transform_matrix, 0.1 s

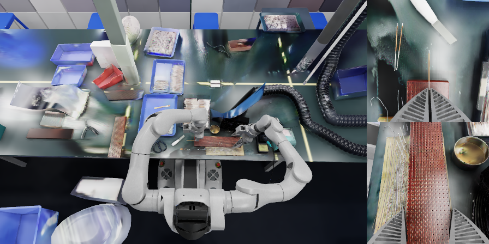R 450 -300 26, 1 43 -90, 100 -3 0, 76. L 457 -47 38, 0 0 -100, 100 1 0, 0. Camera -110 17 1393, 46 2 -89, 1 -100 -2
right matrix: 0.023 1.000 0.010 0.450 0.905 -0.026 0.425 -0.300 0.426 -0.001 -0.905 0.026; gripper: 0.076
left matrix: -0.014 1.000 -0.001 0.457 1.000 0.014 0.000 -0.047 0.000 -0.001 -1.000 0.038; gripper: 0.000

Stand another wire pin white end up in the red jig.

right matrix: 0.024 1.000 0.010 0.450 0.905 -0.026 0.424 -0.300 0.425 -0.001 -0.905 0.026; gripper: 0.072
left matrix: 0.031 1.000 0.007 0.457 1.000 -0.031 0.000 -0.049 0.000 0.007 -1.000 0.036; gripper: 0.006
